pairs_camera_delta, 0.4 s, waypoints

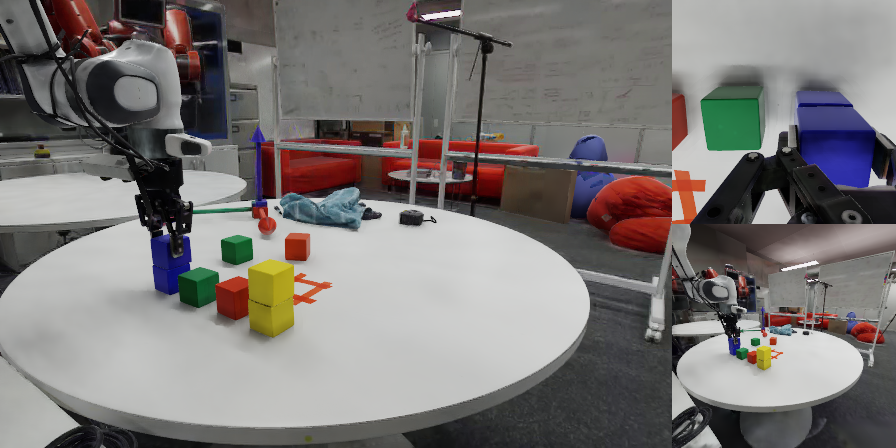R -306 45 753, -1 97 25, -83 -15 54, 50. Camera 322, 0 -96 -26

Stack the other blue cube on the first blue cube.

position x=-1 y=-16 z=-6 rotation rx=+0.2 ry=+1.2 rz=+0.1 grip=+22
